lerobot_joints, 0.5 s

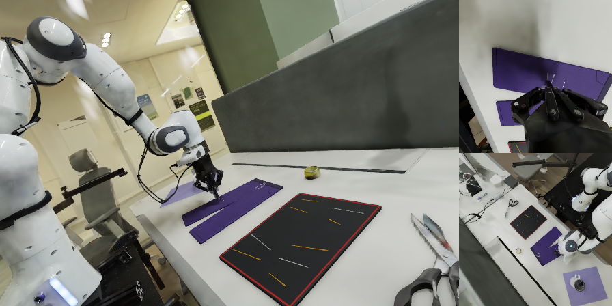R joints 30 30 -11 -131 20 159 97, 497 146 40, 0 1 -100, 99 -10 0, 0. Camera 167 -677 353, 48 86 -20, 77 -52 -37
{"j1.pos": 29.9, "j2.pos": 29.5, "j3.pos": -10.8, "j4.pos": -131.4, "j5.pos": 19.8, "j6.pos": 159.4, "j7.pos": 97.3, "grip.pos": 1}

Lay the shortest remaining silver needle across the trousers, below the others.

{"j1.pos": 32.6, "j2.pos": 31.7, "j3.pos": -11.4, "j4.pos": -132.7, "j5.pos": 23.8, "j6.pos": 162.3, "j7.pos": 106.2, "grip.pos": 0}
